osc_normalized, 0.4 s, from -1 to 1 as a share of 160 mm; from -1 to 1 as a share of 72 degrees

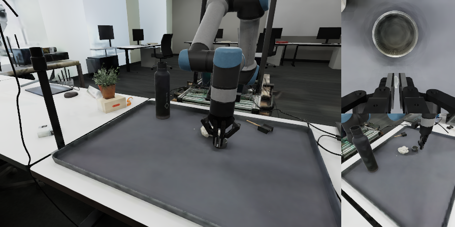R 617 138 52, -1 -1 -100, 0 100 -1, 6. Camera 1185 238 398, -82 -41 -40, -44 90 -1

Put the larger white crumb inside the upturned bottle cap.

[-0.249, -0.005, -0.097, 0.000, 0.000, 0.000, 1.00]
